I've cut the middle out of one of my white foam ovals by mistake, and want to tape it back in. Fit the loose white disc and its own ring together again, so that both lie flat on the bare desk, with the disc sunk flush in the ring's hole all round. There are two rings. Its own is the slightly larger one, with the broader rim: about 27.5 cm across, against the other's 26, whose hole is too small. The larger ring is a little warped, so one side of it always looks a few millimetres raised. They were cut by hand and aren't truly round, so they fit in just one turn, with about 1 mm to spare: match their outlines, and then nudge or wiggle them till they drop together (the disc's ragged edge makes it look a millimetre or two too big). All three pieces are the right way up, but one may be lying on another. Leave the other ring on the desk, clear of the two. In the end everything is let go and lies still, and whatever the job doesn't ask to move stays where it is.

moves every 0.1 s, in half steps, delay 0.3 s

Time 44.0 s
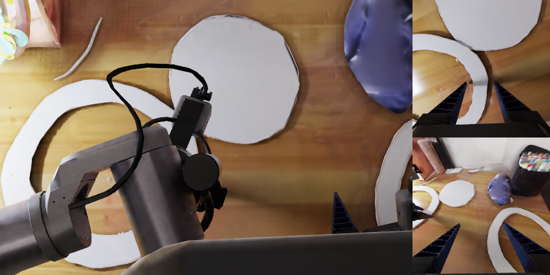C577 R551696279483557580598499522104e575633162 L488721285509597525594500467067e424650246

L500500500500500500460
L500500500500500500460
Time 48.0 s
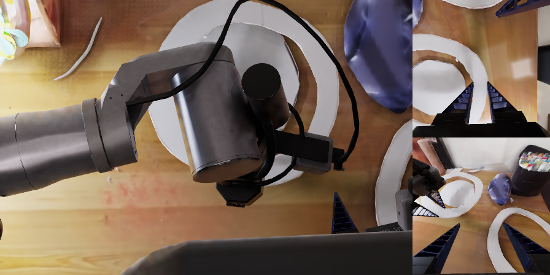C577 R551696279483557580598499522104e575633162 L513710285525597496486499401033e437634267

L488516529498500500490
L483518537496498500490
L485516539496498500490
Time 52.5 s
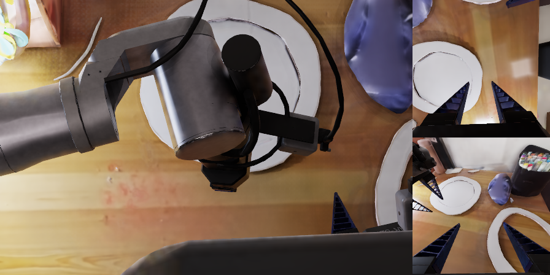C577 R551696279483557580598499522104e575633162 L509704290525597496487499401056e433629269

hold
hold
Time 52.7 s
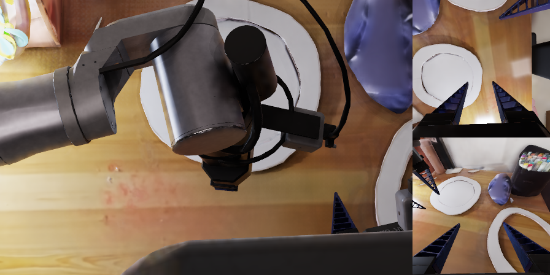C577 R551696279483557580598499522104e575633162 L509699290525597496486500401059e433627270

hold
hold
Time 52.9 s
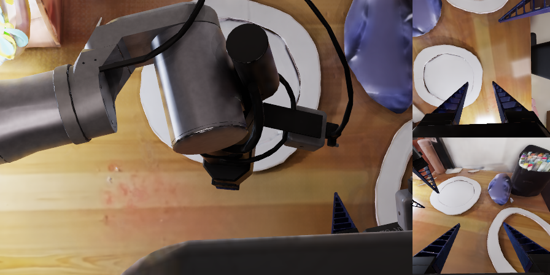C577 R551696279483557580598499522104e575633162 L509698290525597496486500401059e433626271

hold
hold
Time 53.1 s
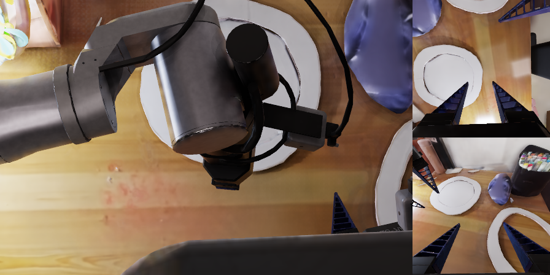C577 R551696279483557580598499522104e575633162 L509698290525597496486500401059e433626271

hold
hold
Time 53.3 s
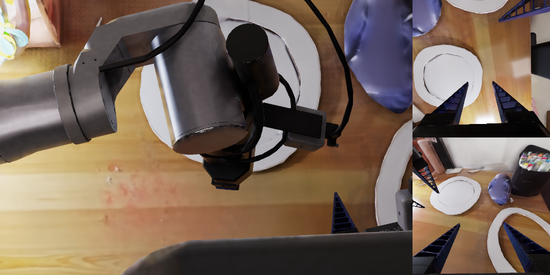C577 R551696279483557580598499522104e575633162 L509698290525597496486500401059e433626271

hold
hold
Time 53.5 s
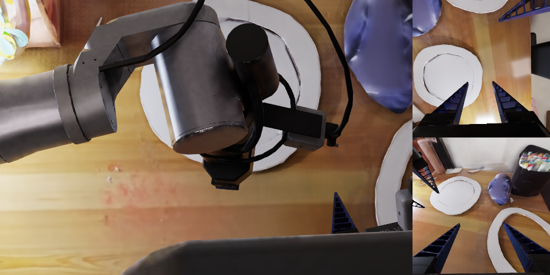C577 R551696279483557580598499522104e575633162 L509698290525597496486500401059e433626271

hold
hold
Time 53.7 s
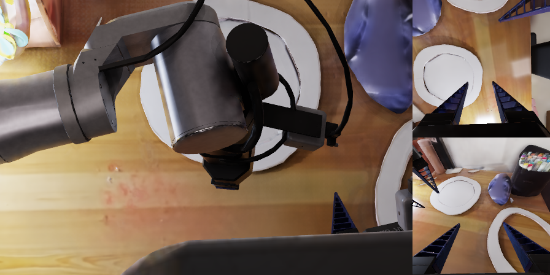C577 R551696279483557580598499522104e575633162 L509698290525597496486500401059e433626271

done
